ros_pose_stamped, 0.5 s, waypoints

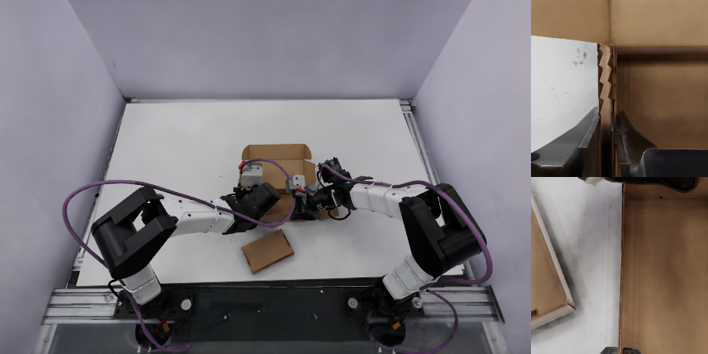R 245 -72 46, -3 81 -59, 100 1 -5, 2. L 291 59 37, 75 3 -66, 1 -100 -2, 6. Camera -110 9 862, 51 0 -86, 0 -100 0
right_pose: {position: {x: 0.2450, y: -0.0724, z: 0.0455}, orientation: {x: -0.636, y: -0.624, z: -0.304, w: 0.336}}
right_gripper: {position: 0.0018}
left_pose: {position: {x: 0.2914, y: 0.0593, z: 0.0373}, orientation: {x: -0.910, y: -0.001, z: -0.414, w: 0.013}}
left_gripper: {position: 0.0061}

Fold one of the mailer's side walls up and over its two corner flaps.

right_pose: {position: {x: 0.2438, y: -0.0719, z: 0.0479}, orientation: {x: -0.632, y: -0.627, z: -0.300, w: 0.343}}
right_gripper: {position: 0.0000}
left_pose: {position: {x: 0.2927, y: 0.0596, z: 0.0393}, orientation: {x: -0.909, y: -0.008, z: -0.416, w: 0.008}}
left_gripper: {position: 0.0000}
